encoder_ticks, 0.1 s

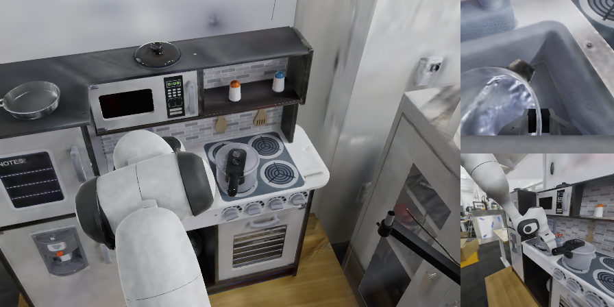R joints -2 46 -13 -105 17 166 49, 659 -190 -16, 26 -14 -96, -49 -87 0, 5. Camera -194 58 991, 65 -32 -69, -42 -91 2
2024,2577,1902,853,2237,3940,2610,5

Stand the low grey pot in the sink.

2031,2581,1895,857,2233,3938,2616,40
